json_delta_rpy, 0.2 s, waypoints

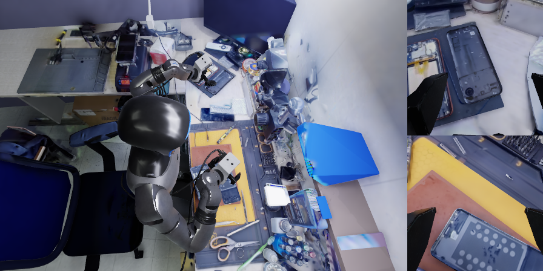R 235 19 83, 54 52 -66, 70 -71 1, 81. L 155 422 113, 67 40 -63, 52 -86 1, 80. Camera 135 -167 800, -1 40 -92, 100 2 0

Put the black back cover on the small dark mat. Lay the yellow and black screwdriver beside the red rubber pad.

{"right": {"position": {"x": 0.5, "y": -30.0, "z": 0.0}, "rotation": {"roll": 0.3, "pitch": 0.4, "yaw": 0.1}, "grip": 1.00}, "left": {"position": {"x": -2.0, "y": 0.0, "z": 4.0}, "rotation": {"roll": 0.5, "pitch": -0.3, "yaw": -0.7}, "grip": 1.00}}
